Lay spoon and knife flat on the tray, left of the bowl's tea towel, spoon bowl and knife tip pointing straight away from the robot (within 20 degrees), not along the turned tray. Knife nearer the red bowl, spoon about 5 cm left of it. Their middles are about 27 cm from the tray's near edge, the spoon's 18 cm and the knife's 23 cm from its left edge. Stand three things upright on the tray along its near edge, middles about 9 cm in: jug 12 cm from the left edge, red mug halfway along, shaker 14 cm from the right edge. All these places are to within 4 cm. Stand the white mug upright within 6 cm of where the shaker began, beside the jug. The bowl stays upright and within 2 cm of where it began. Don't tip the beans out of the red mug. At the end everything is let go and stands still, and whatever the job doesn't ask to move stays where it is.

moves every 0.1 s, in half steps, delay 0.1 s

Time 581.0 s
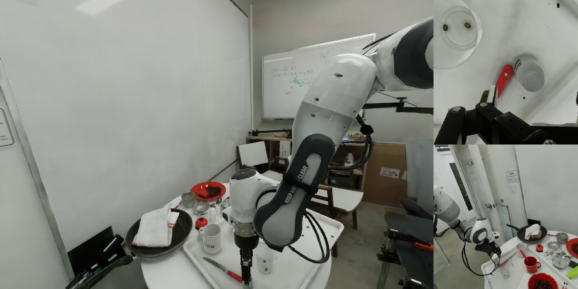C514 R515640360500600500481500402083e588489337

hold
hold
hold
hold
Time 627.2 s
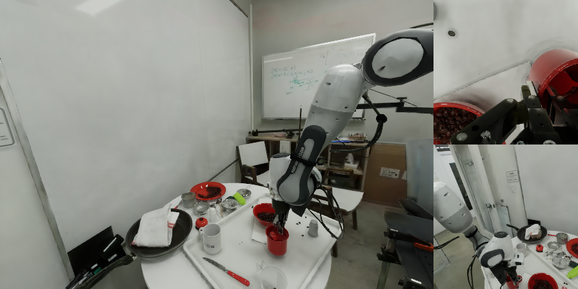C514 R563644405503600501433503426007e603485359

R560490463498498508493
R548490470498498508493
R527488482498498508493
R515496487498498508493
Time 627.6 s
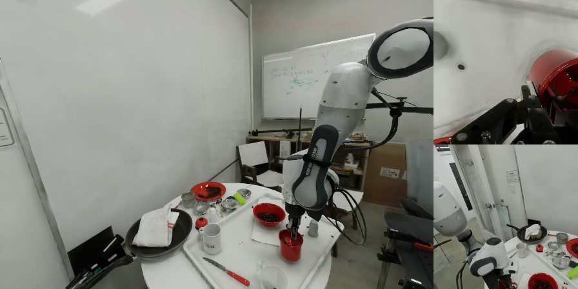C514 R573645400504600500433503426007e605482360

R506500491500498508493
R504506493500498508493
R501508496501498506493
R496512499501498506493
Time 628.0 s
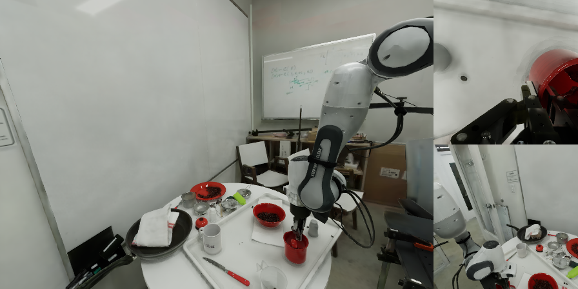C514 R576646398503600500433502426007e606482360

R491516504501498506493
R488520505501498506493
R486520507500498508493
R486520507500498508493
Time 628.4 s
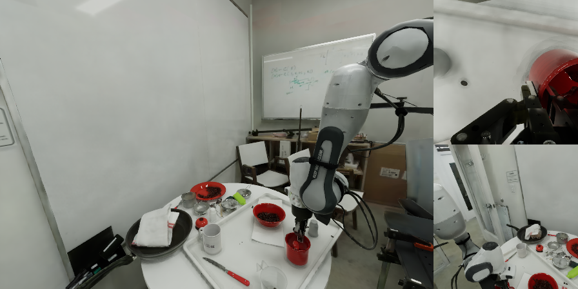C514 R577647398503600500433502425007e606482361

R484518508500498508493
R483516510501498506493
R483512510501498506493
R481510512501498506493
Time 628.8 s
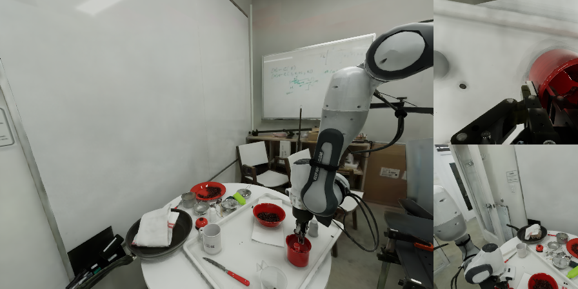C514 R577648397503600500433502425007e606483361

R481510512501498506525
R481510512501498506525
R483510510501498506524
R488510507499500504515
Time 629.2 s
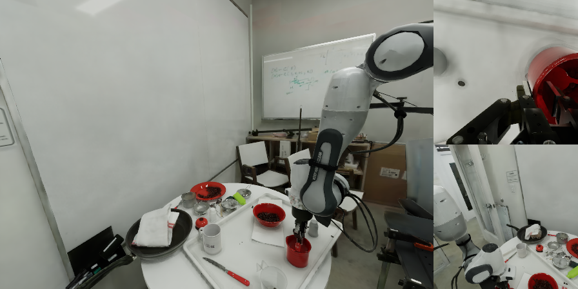C514 R575648398501600501434501425026e606484362

R495510505500500502506
R498506501
hold
hold
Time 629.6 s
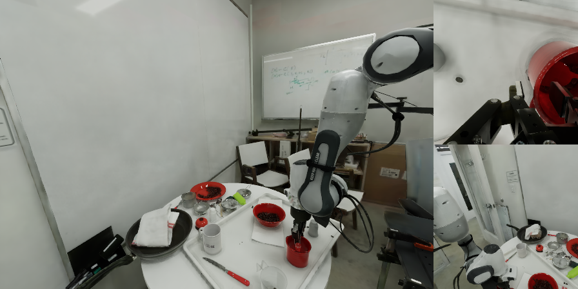C514 R575650399500600500434500425032e606485363

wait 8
R502484500
R502470500
R498432500
R497396495
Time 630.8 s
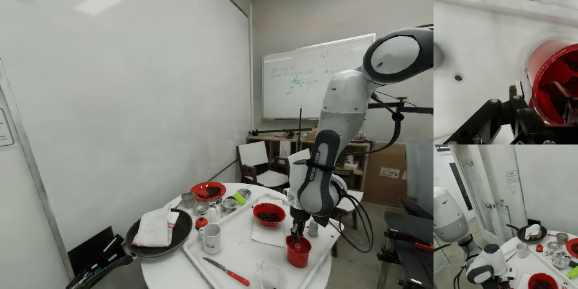C514 R573648400499600501434500425032e607483362

R472382479499498498500
R447380465497496495500
R431412455497498495500
R425448451497500495500
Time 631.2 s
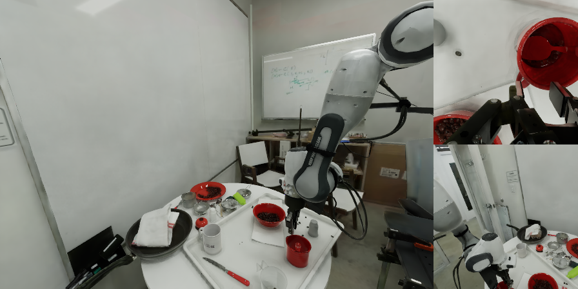C514 R564633398497600502437499423032e608475356

R426478456497502493500
R449496473497502493500
R445508483497504493500
R439520488497504493500
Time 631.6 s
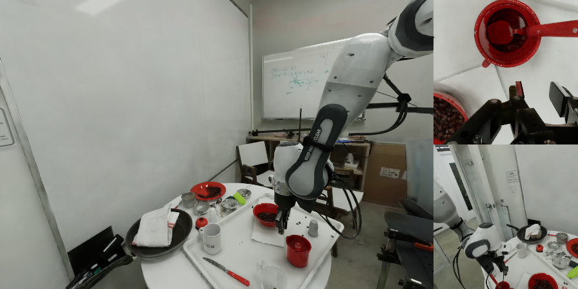C514 R553629391497600501438499421032e605473349

R427528487497502493500
R439530490499502494500
R435534489499502494500
R431538486499502494500
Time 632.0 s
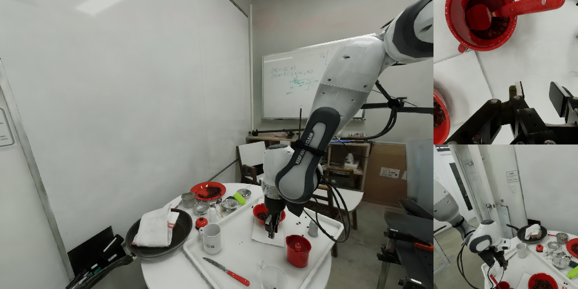C514 R542631388497600500439498421032e601477347

R421540485500502492500
R437534489500504492500
R432536490500502492500
R430538492502502492500
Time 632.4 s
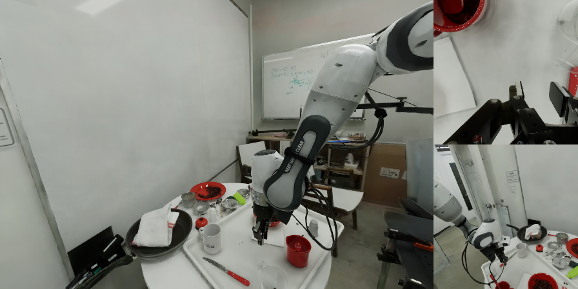C514 R531635384497600500440498420032e596482346

R422540490501502494500
R438536493502502492500
R436538493502502492500
R432540492502502492500
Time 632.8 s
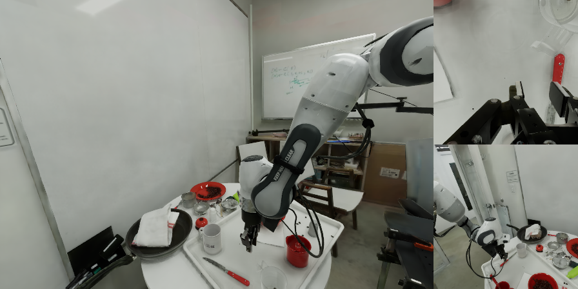C514 R520638381497600499441497420032e591489344

R424542492502500492500
R437540495504500493500
R445546497504502493500
R456548502504502493500
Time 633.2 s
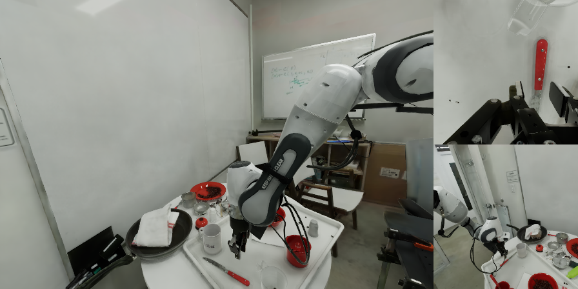C514 R510642378497600498442497419032e587496342

R464548506504502493500
R471544508504502493500
R478540507504502491500
R486530507504502491500
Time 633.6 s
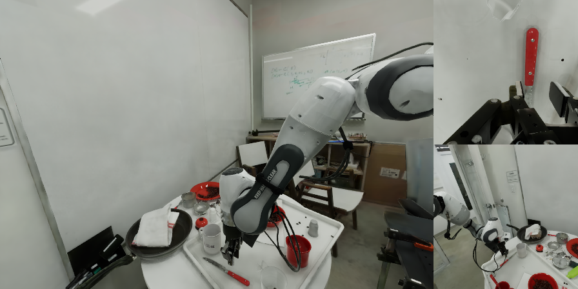C514 R505647377497600498442497419032e585502342

R490528508504502493500
R496528509504502493500
R500528510504502493500
R502530509504502491500
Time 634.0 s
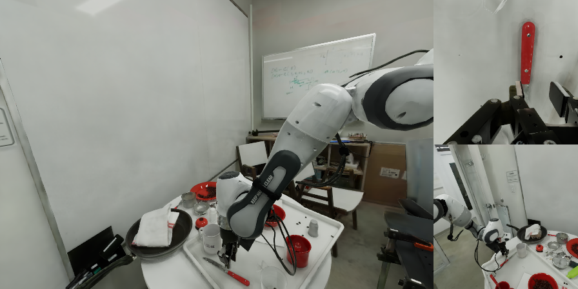C514 R502649376497600498442497418032e583506342

R502526509504502491500
R502524509504502491500
R504522509504502493500
R506518510504502493500
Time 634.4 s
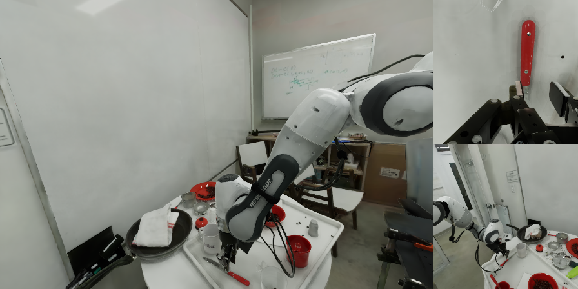C514 R502651376497600498442497418032e583508342

R508514510504502493500
R508512510504502493500
R508512510504502493500
R508512510504502493500
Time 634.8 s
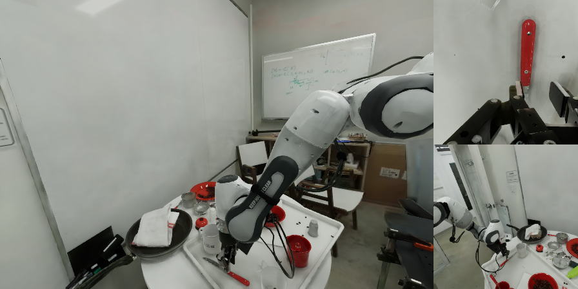C514 R502652376497600498442497418032e583509342

R506510508504502493500
R504508507503502495500
R501504504
hold
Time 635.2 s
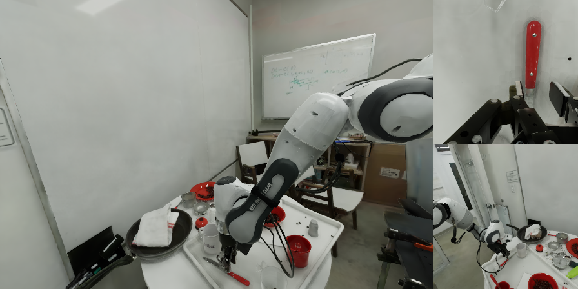C514 R503653378500600500441500419032e583511342

hold
hold
hold
hold
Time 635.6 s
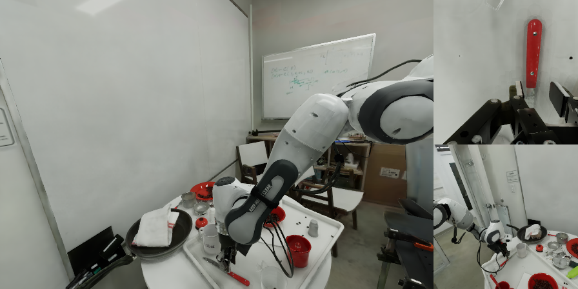C514 R502653377501600500441500419032e582511342

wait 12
R502506499
R502516499
R500528498500498502500
R500540498
R496542499
R489540502
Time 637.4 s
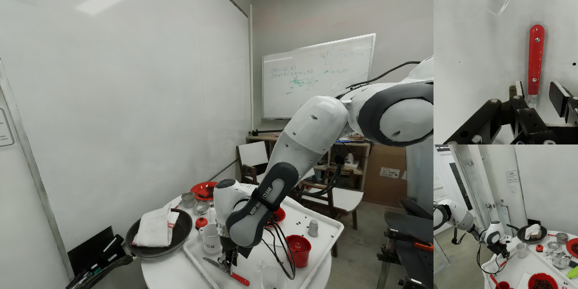C514 R505657377502600500442501419032e582513342

R483530504501498504500
R480524506501498506500
R480518506501498506500
R480516506501498506500
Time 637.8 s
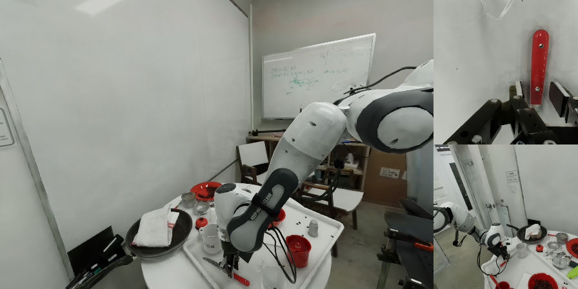C514 R505660377503600500442501419032e582515342

R482514506501498506500
R482514506501498506500
R483512504501498506500
R483512504501498506500
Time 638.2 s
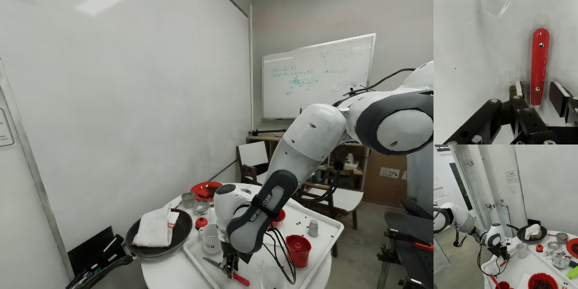C514 R505660377503600500442501419032e582516342

R483512504501498506500
R485510505501498506500
R486510505501498506468
R489508502499498504468
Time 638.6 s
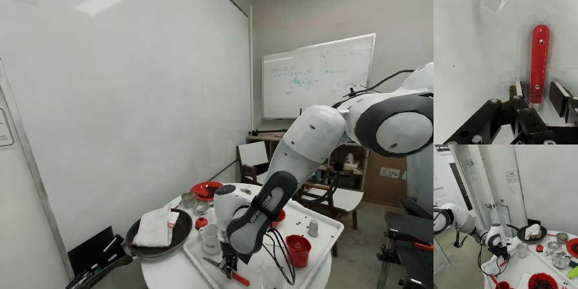C514 R503661377501600500442501419029e582517342

R494504501500498502471
R496500501500498502481
R498500500500498500487
R500500500500498500487
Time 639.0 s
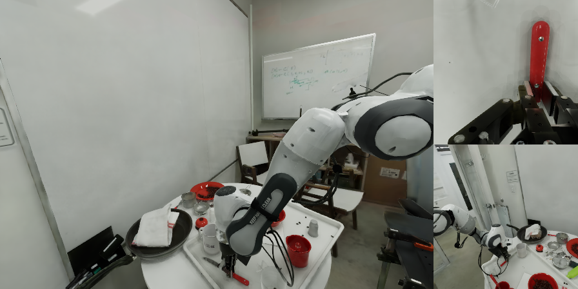C514 R502662377500600500442500418013e582519342

R502500499500500500487
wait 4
R502494499
R502488499
R502472499
R502456499
R504444499
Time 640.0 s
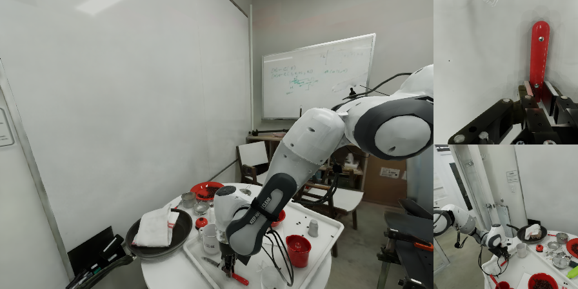C514 R502661378499600501442500418013e582518342

R509436498
R515446495
R520456492
R525470491497500493490
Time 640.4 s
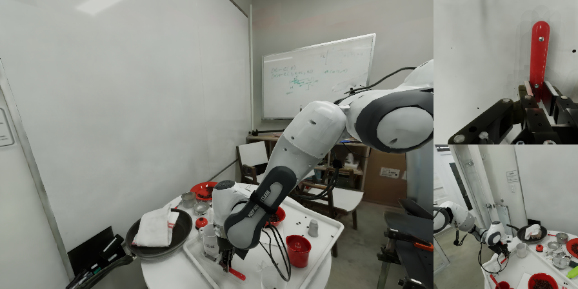C514 R499656378497600501442499418013e582515342

R525478490497500493490
R525480491497500493490
R523480491497500493490
R518480492
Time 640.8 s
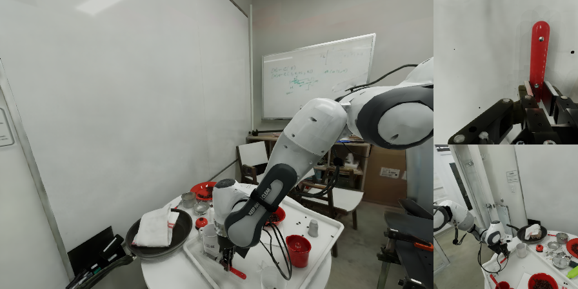C514 R501655378499600501442500418013e582513342

R514482495
R509490496
R504498499
hold
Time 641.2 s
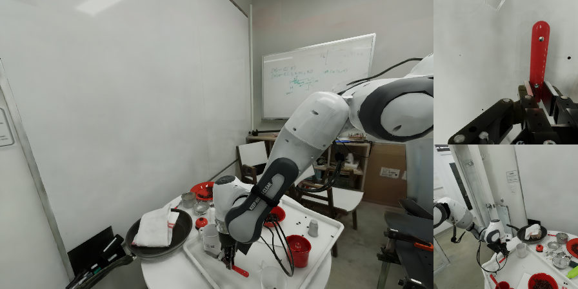C514 R503652377501600500442500418013e583510342

R498506500
R496506501
R496504501
R495504503
R495504503
R495504503
R495504503
R495504503
R495504503
R495504503
R495504503
R495504503
R495504505
R495502505
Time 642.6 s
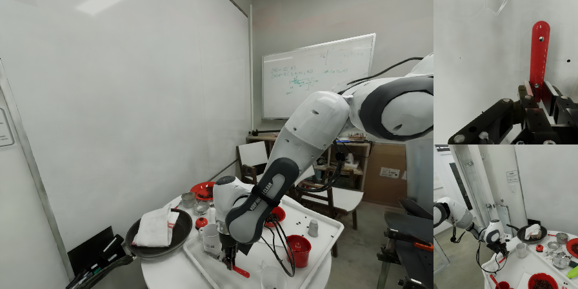C514 R503652377501600500442500418013e583510342

R497502503
hold
hold
hold
